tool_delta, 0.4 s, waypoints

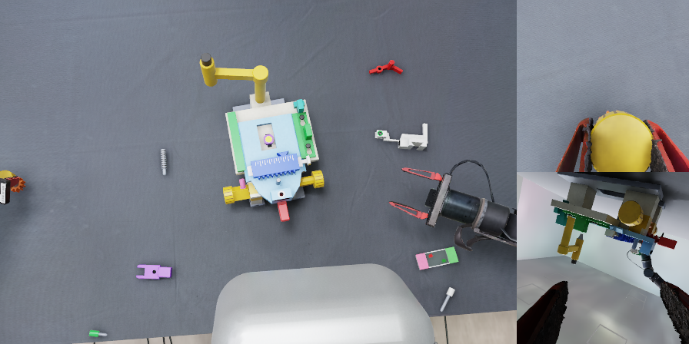R 293 890 207, -90 20 38, -31 30 -90, 63. L -550 956 243, 11 87 49, 98 0 -22, 37. Camera 1035, 0 97 26, 100 0 0

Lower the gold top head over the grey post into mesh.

R500500500500500500501 L582630533478500518463
